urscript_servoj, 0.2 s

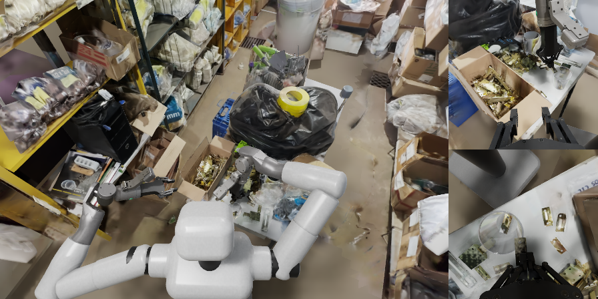R joints 128 31 -131 -106 46 6 64, 314 -83 105, -19 16 -97, 71 70 -3, 1. L joints 57 69 -71 -132 -71 34 -52, 303 176 245, 36 -84 -40, -92 -39 0, 35. Camera -138 -31 1199, 55 0 -84, 2 -100 2
servoj([2.2374, 0.5489, -2.2874, -1.8567, 0.8063, 0.1062, 1.1142]) # right
rq_move(250) # right
servoj([0.9935, 1.2127, -1.2458, -2.3045, -1.2395, 0.5859, -0.9129]) # left
rq_move(133) # left

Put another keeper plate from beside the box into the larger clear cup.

servoj([2.2911, 0.5362, -2.2888, -1.9582, 0.8092, 0.2390, 1.0677]) # right
rq_move(255) # right
rq_move(128) # left
